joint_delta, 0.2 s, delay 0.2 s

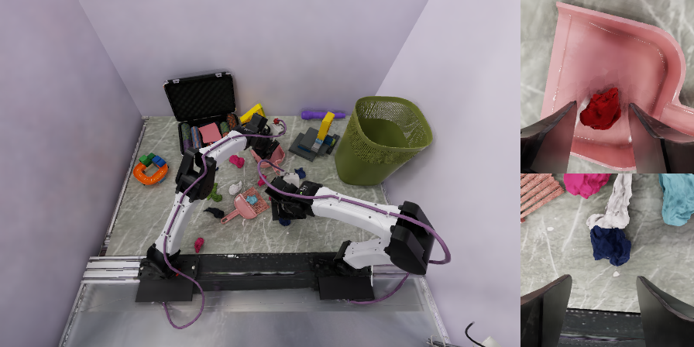R joints 54 80 52 -48 16 49, 168 -107 85, 38 5 -93, 6 -100 -3, 64. L joints -33 143 121 -31 14 18, 485 -50 38, 36 -53 -77, -83 -56 0, 51. Camera -122 7 858, 52 -3 -86, -2 -100 2

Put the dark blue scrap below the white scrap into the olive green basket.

R504491495489517499501 L497497494502500499501
